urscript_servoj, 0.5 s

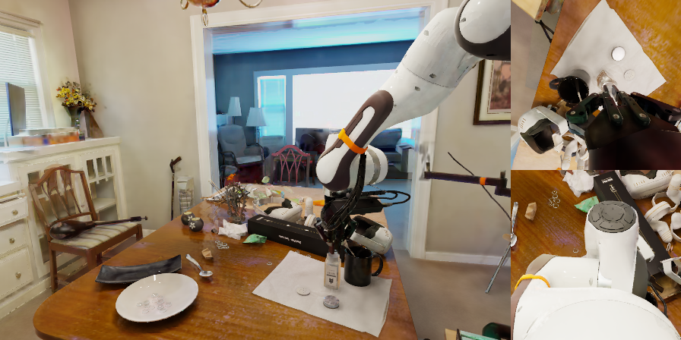R joints -21 3 -16 -140 2 146 11, 396 -291 126, 2 -1 -100, 76 65 1, 15. Camera 225 542 535, 45 -87 -20, -89 -46 -1
servoj([-0.3601, 0.0545, -0.2716, -2.4459, 0.0379, 2.5544, 0.1885])
rq_move(210)

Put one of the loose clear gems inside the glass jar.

servoj([-0.3640, 0.0847, -0.2601, -2.4162, 0.0348, 2.5318, 0.2131])
rq_move(255)
